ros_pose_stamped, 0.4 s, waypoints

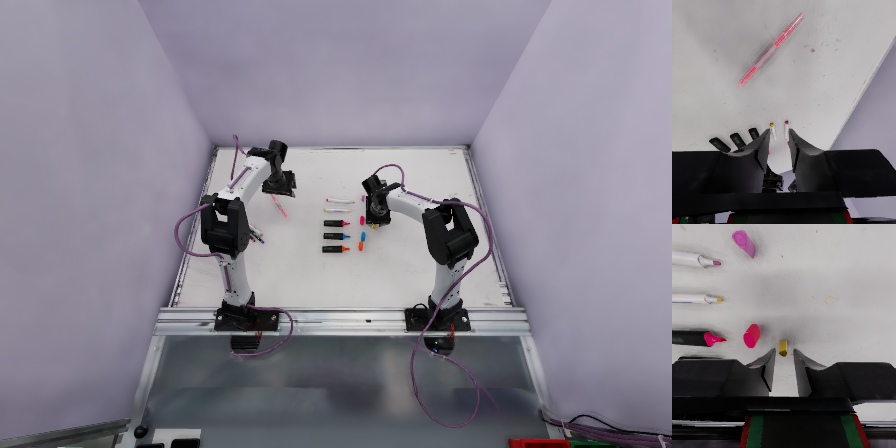R 346 -129 35, 33 0 -94, 0 -100 0, 31. L 432 180 122, 25 1 -97, 96 -10 25, 29. Camera -170 9 975, 48 1 -88, 0 -100 -1
right_pose: {position: {x: 0.3465, y: -0.1285, z: 0.0353}, orientation: {x: 0.986, y: 0.000, z: 0.166, w: 0.000}}
right_gripper: {position: 0.0310}
left_pose: {position: {x: 0.4321, y: 0.1796, z: 0.1221}, orientation: {x: 0.735, y: 0.667, z: 0.097, w: 0.080}}
left_gripper: {position: 0.0286}

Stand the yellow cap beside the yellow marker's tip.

right_pose: {position: {x: 0.3468, y: -0.1272, z: 0.0271}, orientation: {x: 0.987, y: 0.002, z: 0.161, w: 0.002}}
right_gripper: {position: 0.0312}
left_gripper: {position: 0.0290}
